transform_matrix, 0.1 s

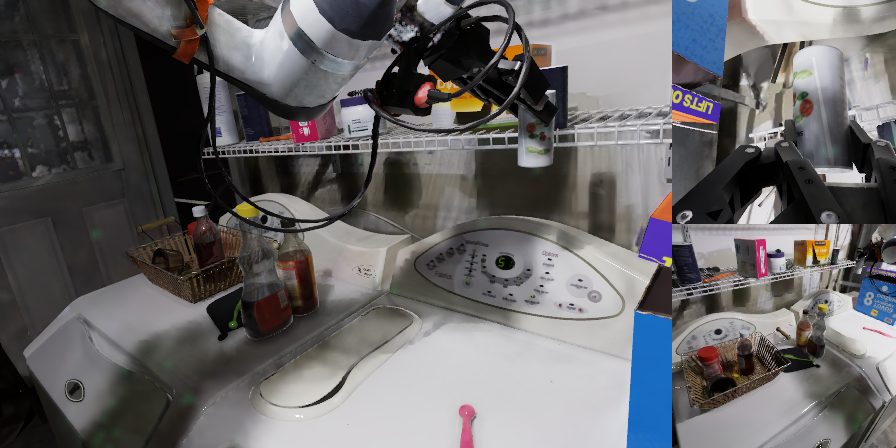R 738 -205 361, 68 -33 -65, 45 90 2, 41. Camera 200 -481 416, 58 76 -29, 76 -63 -13
matrix: -0.576 0.446 0.685 0.738 0.302 0.895 -0.328 -0.205 -0.759 0.018 -0.651 0.361; gripper: 0.041

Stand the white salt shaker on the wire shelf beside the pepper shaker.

matrix: -0.606 0.366 0.706 0.790 0.240 0.931 -0.276 -0.224 -0.758 0.002 -0.652 0.422; gripper: 0.001
